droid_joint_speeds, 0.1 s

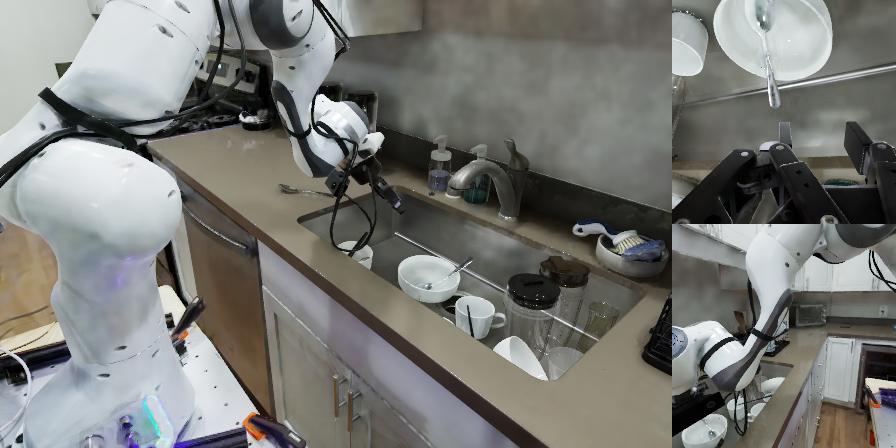R joints 22 44 2 -96 -67 141 102, 697 213 45, 51 -39 -77, 43 89 -16, 44. Camera -27 -498 526, 52 71 -47, 80 -60 -2

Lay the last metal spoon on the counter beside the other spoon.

[-0.06, 0.13, -0.15, 0.03, -0.30, 0.20, -0.09, 0.50]
